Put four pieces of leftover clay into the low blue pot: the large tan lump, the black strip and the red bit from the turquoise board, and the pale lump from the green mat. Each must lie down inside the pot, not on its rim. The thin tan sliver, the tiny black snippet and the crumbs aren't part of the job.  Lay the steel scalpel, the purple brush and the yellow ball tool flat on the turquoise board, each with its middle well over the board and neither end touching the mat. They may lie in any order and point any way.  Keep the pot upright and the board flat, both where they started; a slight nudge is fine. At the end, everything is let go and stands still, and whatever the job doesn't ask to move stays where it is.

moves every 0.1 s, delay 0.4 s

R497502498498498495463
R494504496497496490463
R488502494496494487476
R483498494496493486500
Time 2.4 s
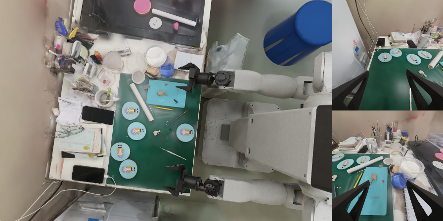C587 R513773305408538511513501599089e669758281 L496765188406532512513498599089e655759173

R481499493497494486500
R480500493498494486500
R482502492498495488500e466501579
R483503495499497489500
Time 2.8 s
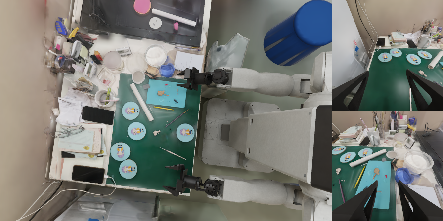C587 R512777302416554503507505600050e664760284 L496765188406532512513498599089e655759173

R486507496501497486500e458477640
R486513496501496480500e442469645
R482515492501496474500e418461646
R480518493503496469500e399454642
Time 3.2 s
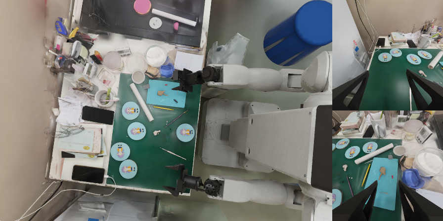C587 R506777297425566494500510600051e652764294 L496765188406532512513498599089e655759173

R482521497505497467500e393448633
R484523502506498465500e394449614
R488522510508500467500e401446602
R490520515509501470500e395421615
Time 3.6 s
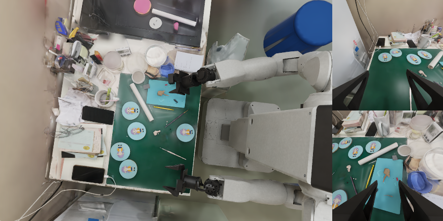C587 R502777293430571489498513599051e645761315 L496765188406532512513498599089e655759173

R492518518509502472500e381389627
R494518523510503472500e380379619
R496520530511506471500e378370611
R498523537512508469500e377364602
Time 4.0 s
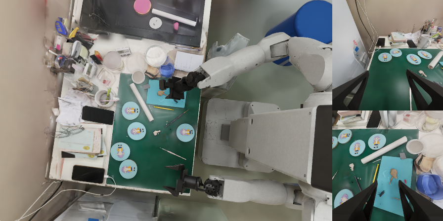C587 R498780286442580485496516599051e628756334 L496765188406532512513498599089e655759173

R499526544513511467500e373355593
R499529550514513465500e373352584
R500529558515514466500e380354576
R500531565516516464500e382353568
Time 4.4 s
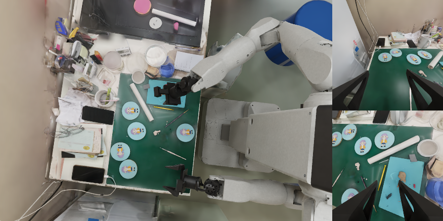C587 R495780278448583481491517598051e613748347 L496765188406532512513498599089e655759173

R501529571516517466500e393359563
R501527576516518469500e404365558
R500524580517519472500e414372553
R499521583516519474500e424379549
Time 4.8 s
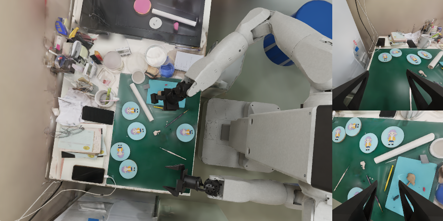C587 R494782271455587478487519597051e600739354 L496765188406532512513498599089e655759173

R499518583516519477500e434388544
R498515582515519480500e443397539
R496511579514518482500e452407535
R495508575513517485500e460417530
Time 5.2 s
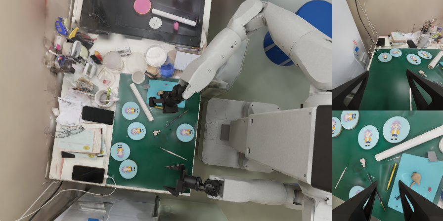C587 R495785269464591478488518597051e589730359 L496765188406532512513498599089e655759173

R493507568512516485500e463430522
R492506560511515485500e466440515
R490504551509513488500e472453510
R489502540508510492500e478465507
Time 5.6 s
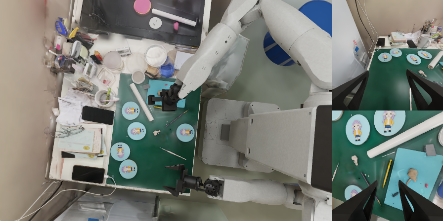C587 R496788274472595483493515599051e581720364 L496765188406532512513498599089e655759173

R488498529506507496500e485476504
R488494516503504499500
R491493504
R496497500
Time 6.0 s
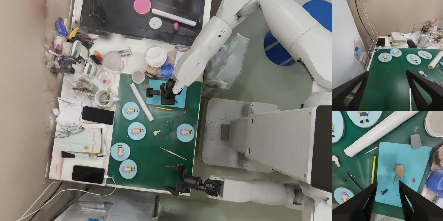C587 R497792284483598492503508600051e574709367 L496765188406532512513498599089e655759173

R498498500
R498498500
R498498500
R498498500
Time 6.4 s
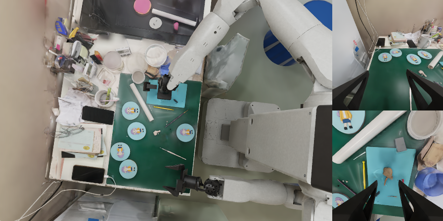C587 R495791290485599496508505600051e571704368 L496765188406532512513498599089e655759173

hold
R496508500500502500494
R493516499500504500494
R493518498500505500495
R497516497500504500500
R499512497
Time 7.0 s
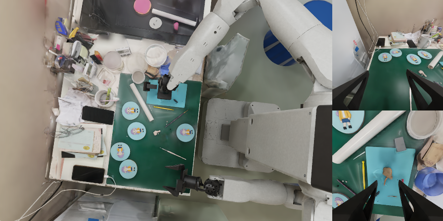C587 R494791290485599497509504600050e571704368 L496765188406532512513498599089e655759173

R499509499
R499506500
R500505500
R500504500
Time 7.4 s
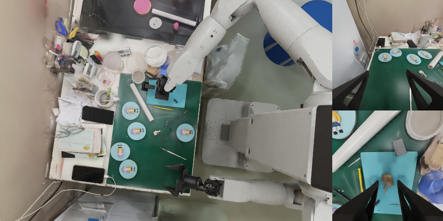C587 R492797290485599498515504599045e570706365 L496765188406532512513498599089e655759173

R501504500
R501503500
R501503500
R500502500500500500472
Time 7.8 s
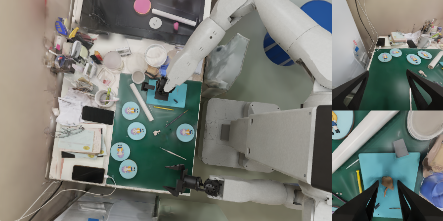C587 R491798290485599498515504599045e569707365 L496765188406532512513498599089e655759173

R500502500500500500472
R501501499500500500485
R501501499500500500494
R501500500500500500494
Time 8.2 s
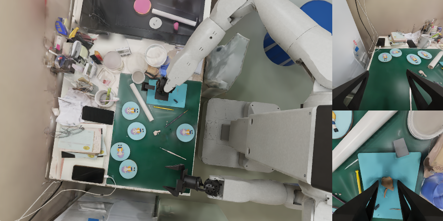C587 R491799290485599498515504599039e569708365 L496765188406532512513498599089e655759173

R500500500500500500494
R500494500499500500504
R500488500
R501478507498500500500e509493510
R502471514e514488516
R500479515
R500492509
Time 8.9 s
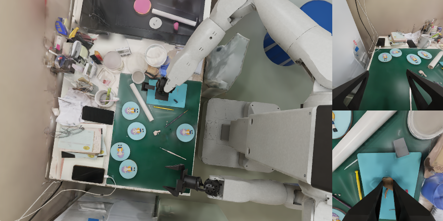C587 R492799290485599498515504599023e570707365 L496765188406532512513498599089e655759173

hold
hold
hold
hold
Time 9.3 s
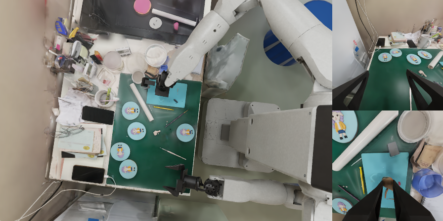C587 R492791294484599497516506599023e573704369 L496765188406532512513498599089e655759173

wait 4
R501499508501497501500
R502498516502495501500
R503498529505493500500
R503498539506492500500
R502498541506492501500
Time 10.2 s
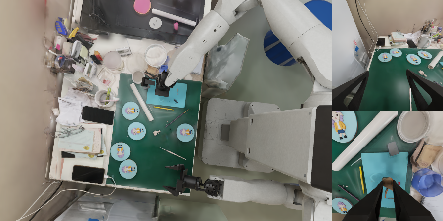C587 R492791293484599496515506599023e573704369 L496765188406532512513498599089e655759173

R502498539505494501500
R504499532504495500500
R502499519502497500500
R500500515502497500500
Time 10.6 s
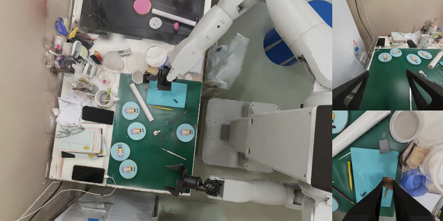C587 R494791303485599500503501600023e577701372 L496765188406532512513498599089e655759173

R500500515503496500500
R501501516503497501500
R500500515503498501500
R501501514502498500500
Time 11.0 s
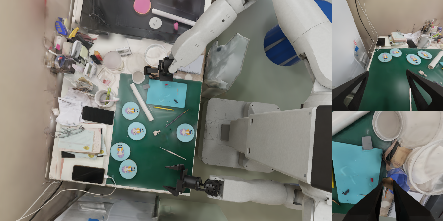C587 R495791313485599503497496600023e581698376 L496765188406532512513498599089e655759173

R500500508
R499502507502498500500
R499504509503497501500
R500506509503497501500
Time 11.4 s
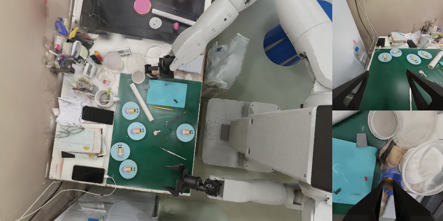C587 R496791317484599505492493599023e583697377 L496765188406532512513498599089e655759173

R501505507502498500500
R500502506
R499501505
R499501504
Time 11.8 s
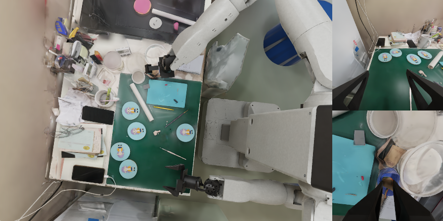C587 R496792319483598507487491599023e583697377 L496765188406532512513498599089e655759173

R499501504
R499500504
R499500504
R500500503
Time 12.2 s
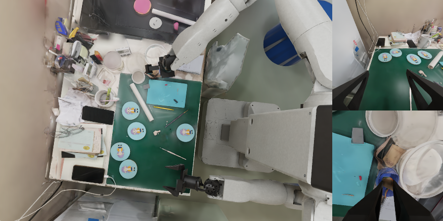C587 R496793320484598507486490599023e583697377 L496765188406532512513498599089e655759173

R500500502
hold
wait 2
R502502500
R504503500
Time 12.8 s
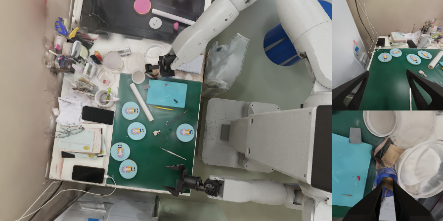C587 R496793320483598508486490599023e583697378 L496765188406532512513498599089e655759173

R503505500
R502507499
R502508498
R501508499
R500508498
R500508497
R500508498
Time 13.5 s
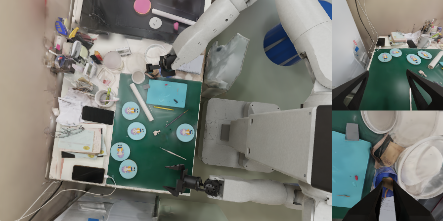C587 R497795321484598508486489598023e584697378 L496765188406532512513498599089e655759173

R500507497
R500504497
R500501497
R500500498
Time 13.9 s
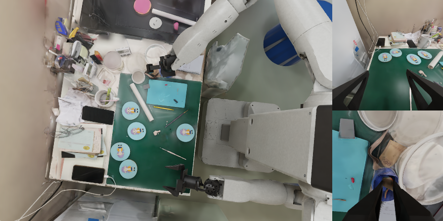C587 R497797321484598508486489598023e584698377 L496765188406532512513498599089e655759173

R500500498
R500500498
R499500498
R500500499500499500514
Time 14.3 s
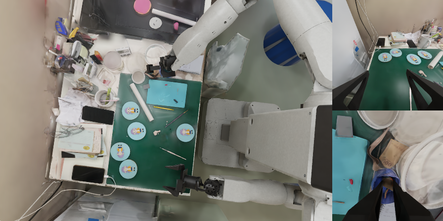C587 R497799321484598508486489598023e583699377 L496765188406532512513498599089e655759173

R500500499500499500509
R500500500500500500505
hold
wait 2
R500488500
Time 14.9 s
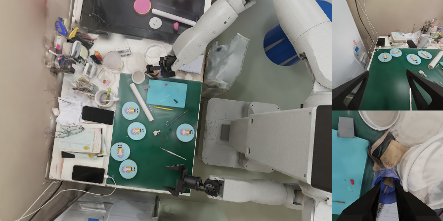C587 R497799321484598508486490598032e583699377 L496765188406532512513498599089e655759173

R500477500
R499476500499494500500
R496480502498489500500
R497483500497485500500
R500483497497482499500
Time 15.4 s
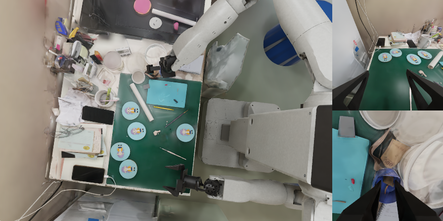C587 R498798320485598508486490598032e583698377 L496765188406532512513498599089e655759173

R502485492497480500500
R502488489497481500500
R503490487497481500500
R498488485497480501500
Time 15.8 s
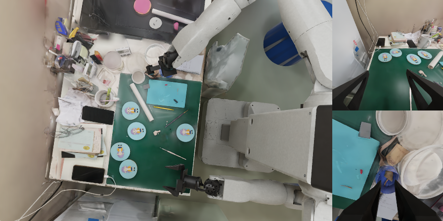C587 R498790319485599501469494595032e585694379 L496765188406532512513498599089e655759173

R497489485498480502500
R499492484498480502500
R502495481498480502500e498504498
R502495481498480502500e499509497
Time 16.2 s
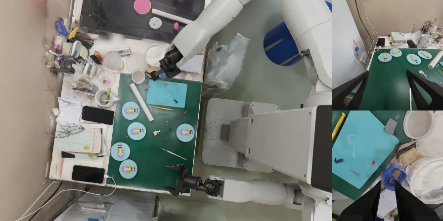C587 R501788315488599492443500582032e584689380 L496765188406532512513498599089e655759173

R506501481499479501500
R511505482499479499500
R506500481499480500500e493505495
R497492481500480502500e494508495
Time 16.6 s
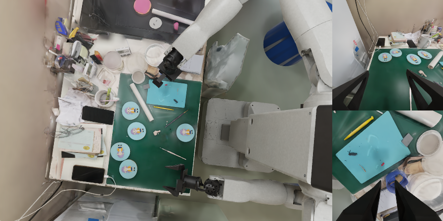C587 R500785309488598486423500563032e582686380 L496765188406532512513498599089e655759173

R500496481500480502500
R511505481500479499500
R508501481501479500500
R499494482501480502500e492510493
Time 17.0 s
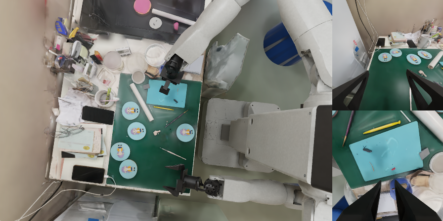C587 R503785302493598483408500538032e580688379 L496765188406532512513498599089e655759173

R497492480501480502500e494515492
R505500480501479500500e494516491
R516509480503479497500
R511505480502479498500
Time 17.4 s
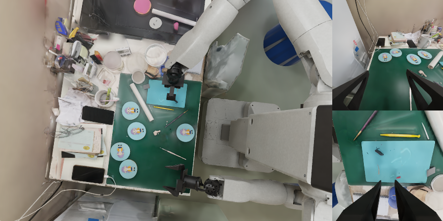C587 R507787296499598483401501511032e576689377 L496765188406532512513498599089e655759173

R502498480502479501500e488511489
R497495481503480501500e491516488
R504503481503480499500
R514511482503481496500
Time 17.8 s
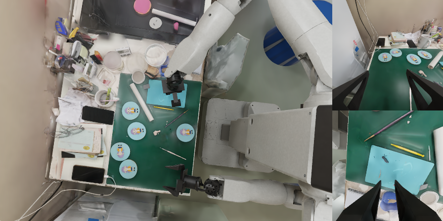C587 R509787290505599486402502482032e572693373 L496765188406532512513498599089e655759173

R505505488502488499500e497516491
R498501493502489500500e501520492
R499505495502489500500
R509513496503488497500
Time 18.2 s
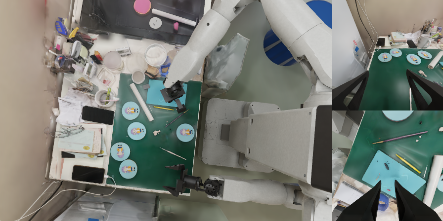C587 R510787282508599491411503455032e568696369 L496765188406532512513498599089e655759173

R505507494501492498500e502515494
R498503497501492500500e504517494
R499507499501491499500
R506511501502492497500
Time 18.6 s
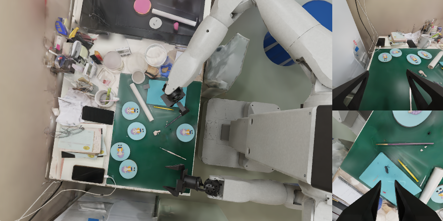C587 R510788280510599496420506441032e566701366 L496765188406532512513498599089e655759173

R503506499501496499500
R499502499e505511497
R498500501e506511498
R502503500
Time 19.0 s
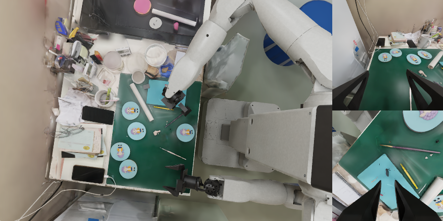C587 R511790279512599499428508431032e566706363 L496765188406532512513498599089e655759173

R505505501
R501502501
hold
hold
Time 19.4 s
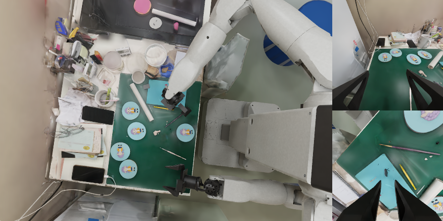C587 R510790278511599500429508430032e567708362 L496765188406532512513498599089e655759173

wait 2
R501506500500501500489
R502513499500503500489
R504516499500503500495
R506516498
R504512498e506512496
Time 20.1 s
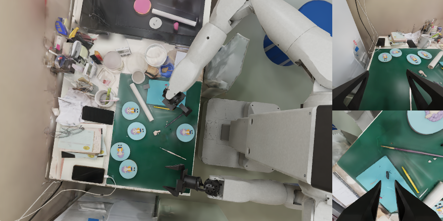C587 R511792279512599500430509430030e567709362 L496765188406532512513498599089e655759173

R501508499500501500500e505511496
R502507498
R502506499
R500503499
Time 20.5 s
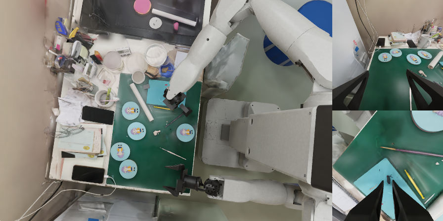C587 R512797279513599500428509431021e568711362 L496765188406532512513498599089e655759173

R500502499
hold
hold
R501501499500500500486
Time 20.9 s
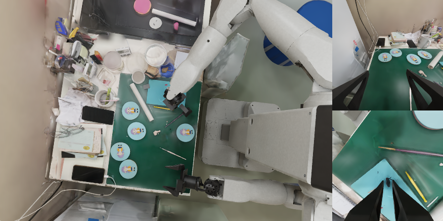C587 R512799279512599500427509432021e569714361 L496765188406532512513498599089e655759173

R501501499500500500486
R500501499500500500494
hold
hold
hold
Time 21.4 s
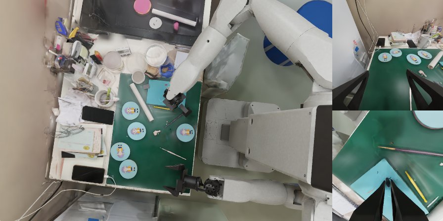C587 R512799279513599500427509432009e569714361 L496765188406532512513498599089e655759173

R501495499
R501489500
R498479507
R495471514
R493478514
R494487508
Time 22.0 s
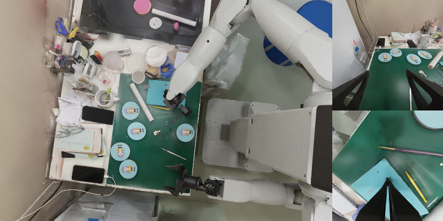C587 R512799278513599500427509432004e569713361 L496765188406532512513498599089e655759173

R499495502
R502498500
R501498500
R501498500
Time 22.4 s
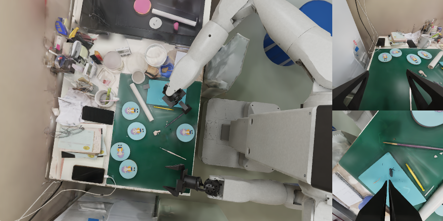C587 R511792282512599500426509433004e570710364 L496765188406532512513498599089e655759173

R501498500
hold
hold
hold
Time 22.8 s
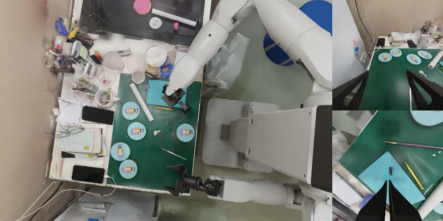C587 R511791282512599500427509433004e570710364 L496765188406532512513498599089e655759173

hold
R501509496500500500519
R502518492500500500519
R504520490500500499512
R504519492
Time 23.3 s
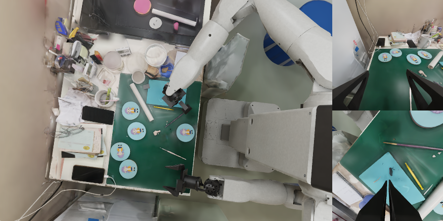C587 R511791282512599500427509432004e570710364 L496765188406532512513498599089e655759173

R501512496
R499509499
R499506500
R498506500
